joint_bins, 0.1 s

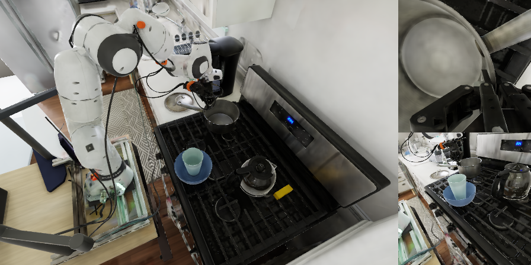R joints 8 16 12 -120 -23 134 15, 553 155 112, 6 -21 -98, -37 91 -21, 6. Camera 183 -535 867, 26 57 -78, 91 -41 0

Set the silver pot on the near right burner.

128 128 128 128 128 128 128 0
